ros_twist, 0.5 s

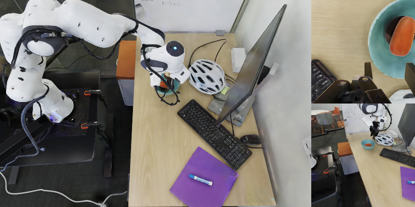R 622 43 190, 1 18 -98, 0 98 18, 43. Camera 497 -539 1104, 4 45 -89, 100 -8 0

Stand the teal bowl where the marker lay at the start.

finished: true
